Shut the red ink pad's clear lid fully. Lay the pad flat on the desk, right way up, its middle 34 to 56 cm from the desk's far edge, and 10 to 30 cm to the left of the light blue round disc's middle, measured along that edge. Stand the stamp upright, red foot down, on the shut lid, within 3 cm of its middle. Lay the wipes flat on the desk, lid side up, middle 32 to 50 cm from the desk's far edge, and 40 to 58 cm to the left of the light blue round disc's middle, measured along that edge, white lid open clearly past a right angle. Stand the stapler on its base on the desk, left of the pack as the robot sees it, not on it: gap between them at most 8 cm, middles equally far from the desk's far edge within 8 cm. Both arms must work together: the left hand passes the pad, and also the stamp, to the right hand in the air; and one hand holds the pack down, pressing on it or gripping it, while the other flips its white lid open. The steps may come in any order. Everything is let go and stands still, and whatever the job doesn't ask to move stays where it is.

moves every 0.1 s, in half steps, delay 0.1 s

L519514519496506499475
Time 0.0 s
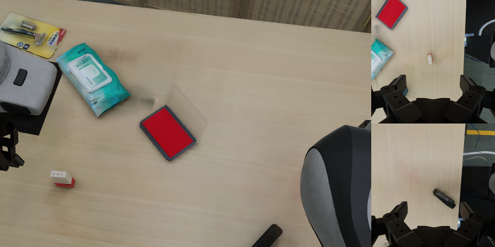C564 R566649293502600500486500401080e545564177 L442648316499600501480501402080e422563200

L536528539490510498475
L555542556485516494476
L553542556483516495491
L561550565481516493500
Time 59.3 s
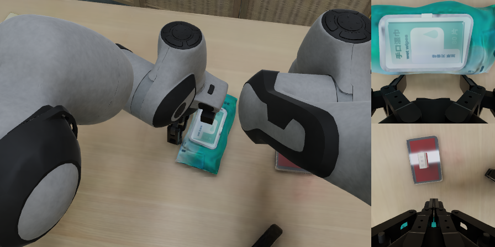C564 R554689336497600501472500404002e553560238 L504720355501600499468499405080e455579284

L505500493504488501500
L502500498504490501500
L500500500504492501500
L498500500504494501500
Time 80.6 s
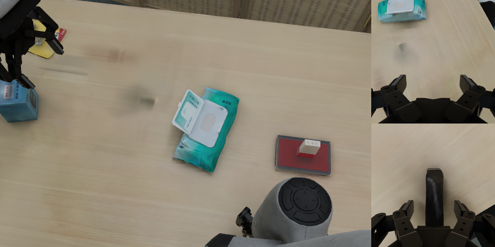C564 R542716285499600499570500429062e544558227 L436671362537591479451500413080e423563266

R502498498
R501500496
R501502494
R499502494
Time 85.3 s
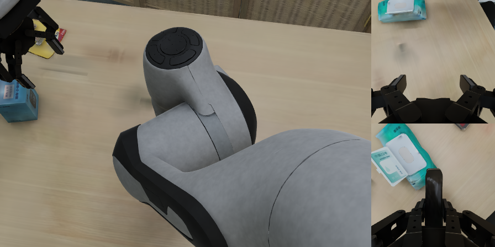C564 R505683327505600502551499414025e546560235 L436671362537591479451500413080e423563266

R427508588496512511490
R438508570496510511490
R439512574495510509490
R442512580497512507490
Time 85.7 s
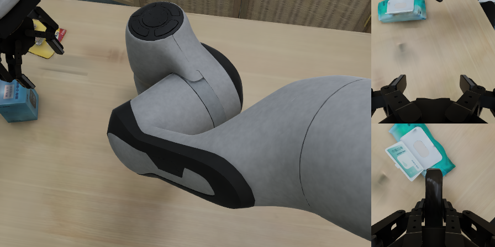C564 R496683335502600501547500412025e553564248 L436671362537591479451500413080e423563266

R437512591499514504490
R449514577499510504490
R447528577497510505490
R448540581497512505490
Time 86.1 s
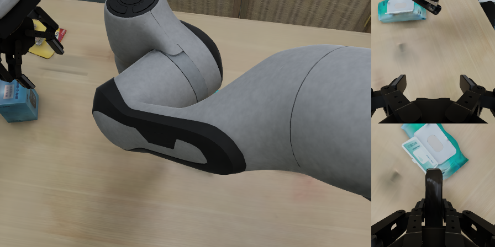C564 R488682343501600501543500410025e553570257 L436671362537591479451500413080e423563266

R445548590499514504490
R453574578498512502490
R467596562498508502490
R479614550498506502490
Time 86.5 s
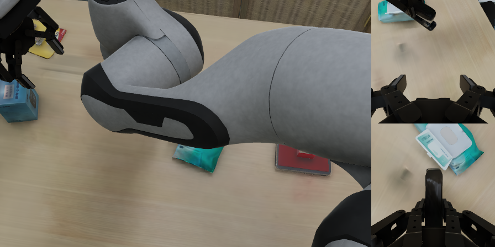C564 R481688351501600500539500408025e551577266 L436671362537591479451500413080e423563266

R488616540
R491608536
R493592533
R495576531
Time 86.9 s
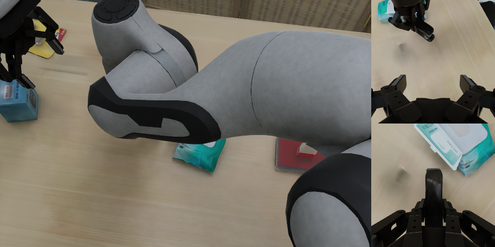C564 R481703352501600498538498408025e549584273 L436671362537591479451500413080e423563266

R495562531505504503490
R494552529505504503490
R494546529504502501490
R494544529
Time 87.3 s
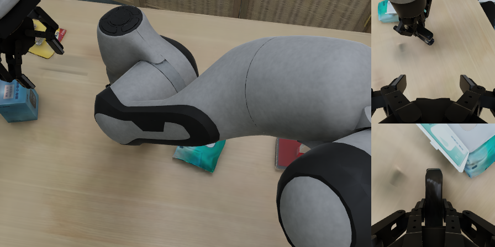C564 R481709352501600497538497408025e549587276 L436671362537591479451500413080e423563266

R492538530504502501490
R492538528505504503490
R494538527507504503490
R496542527507504503490
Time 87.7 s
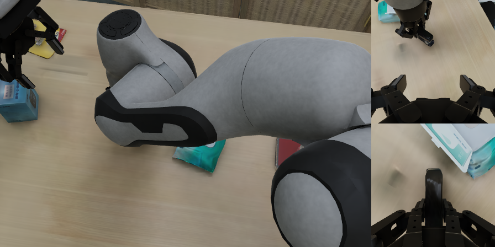C564 R480711352501600497538497408025e548588277 L436671362537591479451500413080e423563266

R496542527505502503490
R496538525
R496532525
R496526525505502503490
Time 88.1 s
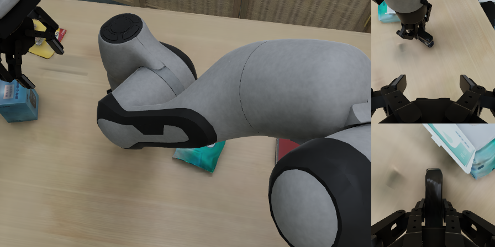C564 R480713352501600497538497408025e548590278 L436671362537591479451500413080e423563266

R496524527505502503490
R497522523
R496518515
R497510507
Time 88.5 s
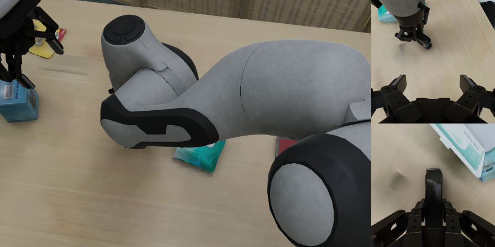C564 R480716355500600499537499407025e548592279 L436671362537591479451500413080e423563266

R498504502
R500504498
R499504496
R499504496
R499504496
R499504496
R499504496500500500525
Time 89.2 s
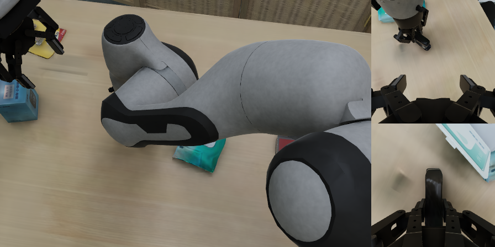C564 R480716356500600500537500407025e548593280 L436671362537591479451500413080e423563266

R499504496500500500525
R499504496500500500525
R501502496500500500520
R502496500500500498509
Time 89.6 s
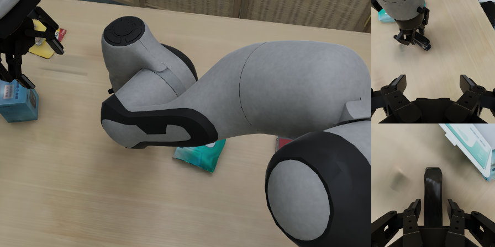C564 R479717355499600499537499407050e548593280 L436671362537591479451500413080e423563266

R504490501
R505488503
R505488503
R505488503
R504488501
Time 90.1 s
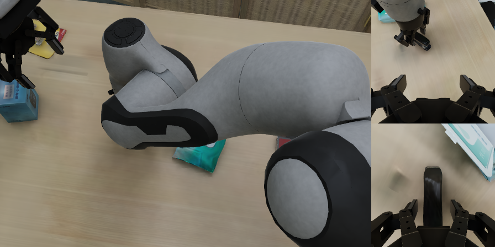C564 R479717356499600499537500407050e548593281 L436671362537591479451500413080e423563266

R504490499
R506492497
R505458495
R503422495
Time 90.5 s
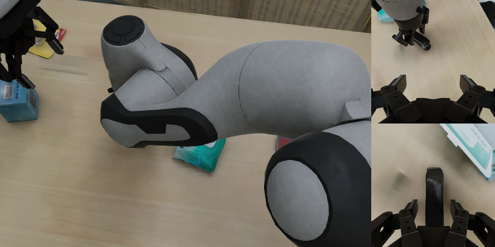C564 R480716356500600500537500407050e548592279 L436671362537591479451500413080e423563266

R501390494
R499370492
R502364490
R504368489497498505500
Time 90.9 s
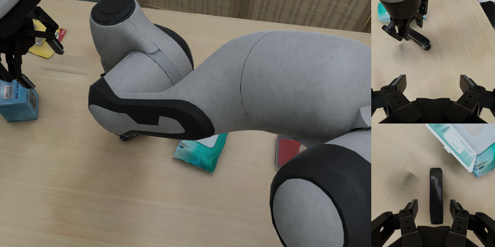C564 R479698357502600502536501407050e547585274 L436671362537591479451500413080e423563266

R506414487497496505500
R504458487495496505500
R502494486493496507500
R500514486491496507500
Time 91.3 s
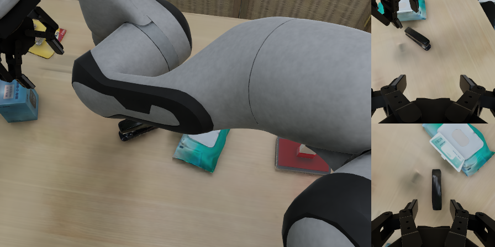C564 R480685357503600503536502407050e547579269 L436671362537591479451500413080e423563266

R500516486491496507500
R498514486491496507500
R496512490493498507500
R495508495497498507500
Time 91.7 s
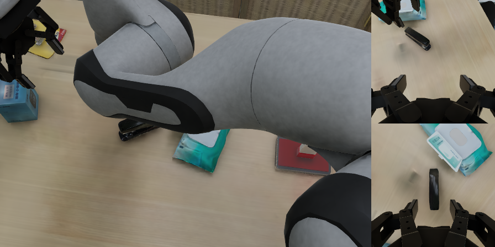C564 R481687356502600500537500407050e548579269 L436671362537591479451500413080e423563266

R494506499
R492504501
R492502503
R494500503
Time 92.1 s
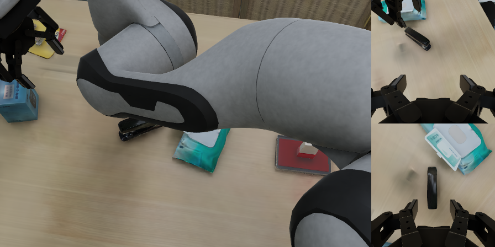C564 R480687355500600499537499407050e549579269 L436671362537591479451500413080e423563266

hold
hold
hold
hold
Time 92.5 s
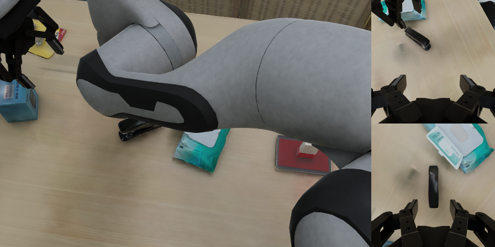C564 R480687356499600500537500407050e549579269 L436671362537591479451500413080e423563266

hold
hold
hold
hold
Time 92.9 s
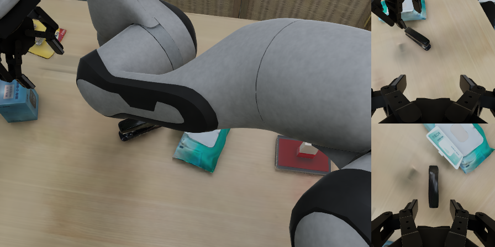C564 R480687356499600500537500407050e549579269 L436671362537591479451500413080e423563266

hold
hold
hold
hold
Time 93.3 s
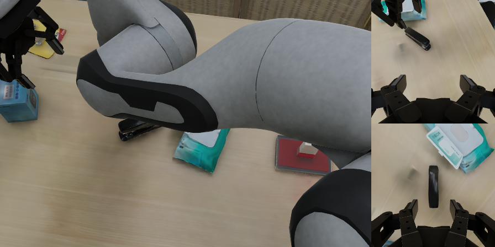C564 R480687356499600500537500407050e549579269 L436671362537591479451500413080e423563266

hold
hold
hold
hold
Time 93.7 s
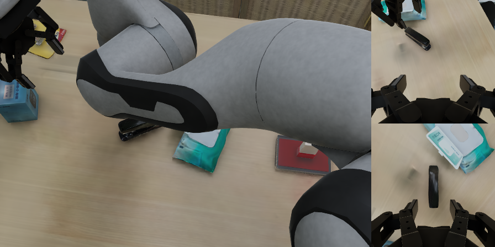C564 R480687356499600500537500407050e549579269 L436671362537591479451500413080e423563266

done
